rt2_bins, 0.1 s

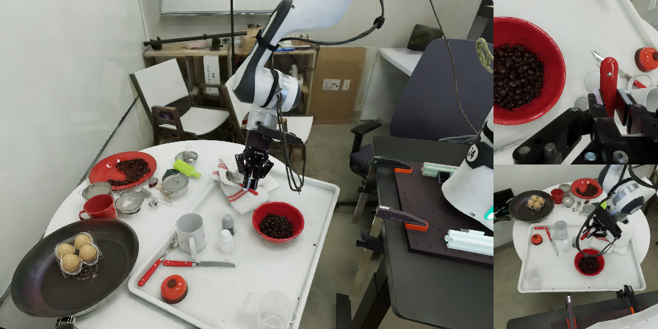R 522 -52 177, 3 64 -77, 70 54 47, 16. Camera 361 566 731, 21 -78 -59, -96 -26 0

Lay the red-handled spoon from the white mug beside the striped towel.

0 120 120 124 121 124 138 255
